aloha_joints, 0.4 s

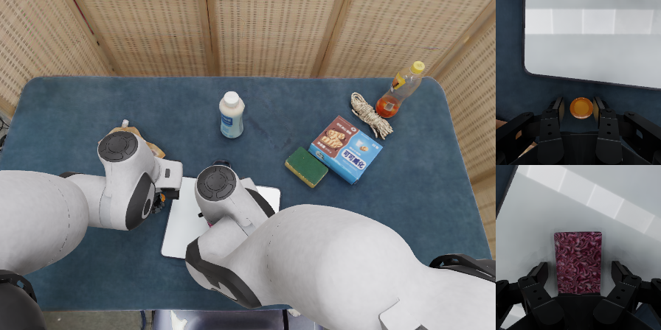R joints 25 20 9 -139 -9 158 61, 398 35 21, 0 0 -100, -90 -44 0, 78. L joints -2 18 -2 -143 2 161 39, 466 215 19, 0 0 -100, -100 -1 0, 36. Camera 231 -4 852, 37 -3 -93, 1 -100 3
[-0.035, 0.314, -0.034, -2.497, 0.034, 2.812, 0.673, 0.43, 0.434, 0.351, 0.164, -2.419, -0.152, 2.760, 1.059, 0.92]

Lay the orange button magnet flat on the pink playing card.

[-0.035, 0.316, -0.035, -2.496, 0.034, 2.813, 0.673, 0.54, 0.434, 0.351, 0.164, -2.419, -0.152, 2.760, 1.059, 0.91]
